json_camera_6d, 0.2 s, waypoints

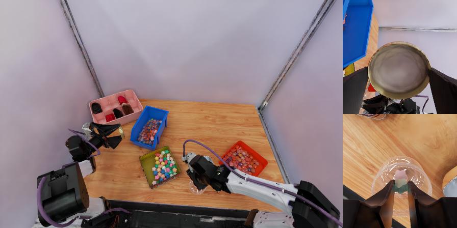R 122 329 773, -30 30 90, 77 -47 42, 21. L -251 83 766, 59 -60 55, 0 -67 -74, 85. Camera 849, 2 -66 -75
{"right": {"position": [0.122, 0.329, 0.773], "rotation": [-0.557, -0.826, 0.090, 0.773, -0.475, 0.421], "gripper": 0.021}, "left": {"position": [-0.251, 0.083, 0.766], "rotation": [-0.809, -0.436, 0.394, 0.002, -0.673, -0.740], "gripper": 0.085}}

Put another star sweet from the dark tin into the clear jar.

{"right": {"position": [0.123, 0.333, 0.776], "rotation": [-0.562, -0.821, 0.098, 0.769, -0.475, 0.427], "gripper": 0.000}, "left": {"position": [-0.251, 0.083, 0.766], "rotation": [-0.809, -0.437, 0.393, 0.003, -0.672, -0.740], "gripper": 0.072}}
